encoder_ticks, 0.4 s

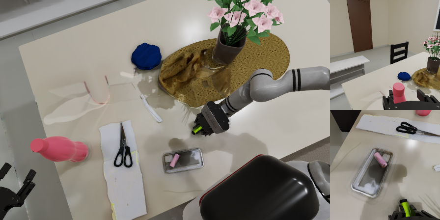R joints 26 77 -144 -97 -100 -41 130, 235 -121 19, 4 50 -87, 100 -7 0, 18. L joints -4 -73 52 66 67 95 -110, 371 353 336, 62 -69 -37, -75 -66 0, 58. Camera 192 62 873, 20 -14 -97, -57 -82 0
2340,2926,408,948,911,1576,3522,18,2001,1215,2640,2797,2811,3125,791,58

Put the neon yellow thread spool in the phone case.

2345,2857,439,871,938,1549,3554,3,2001,1215,2640,2797,2811,3125,791,58
